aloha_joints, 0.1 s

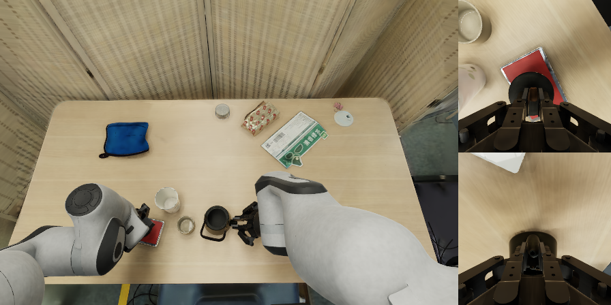R joints 43 7 -21 -159 110 145 -22, 335 -51 55, 18 62 -76, -96 28 0, 15. L joints -11 -6 13 -168 4 162 85, 334 255 76, 0 0 -100, -74 68 0, 11. Camera 189 -24 895, 43 -1 -90, -5 -100 -1
[-0.195, -0.112, 0.231, -2.932, 0.075, 2.825, 1.490, 0.13, 0.750, 0.121, -0.362, -2.769, 1.920, 2.529, -0.379, 0.17]

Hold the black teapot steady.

[-0.198, -0.040, 0.237, -2.929, 0.050, 2.888, 1.531, 0.00, 0.750, 0.121, -0.362, -2.769, 1.920, 2.529, -0.379, 0.00]
